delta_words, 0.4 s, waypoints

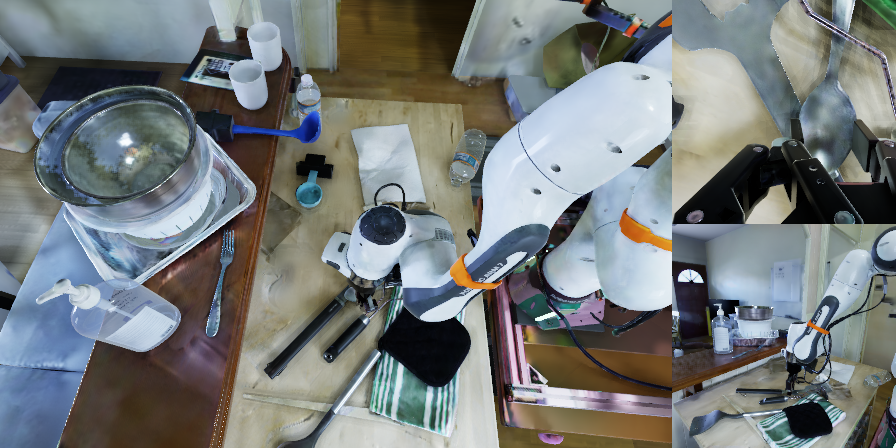R 49 840 242, -7 100 -2, 32 0 -95, 41. Camera 862, 0 89 45, 100 0 0

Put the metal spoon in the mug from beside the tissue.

R left 103 up 54 near 35 tipnear 5 tipleft 16 close 40
